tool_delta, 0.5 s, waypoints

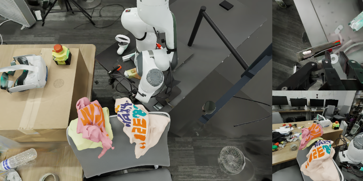R 36 1005 513, -12 94 30, 93 0 36, 17. Camera 1093, 0 89 45, 100 0 0

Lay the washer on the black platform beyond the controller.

R592469501471511568483
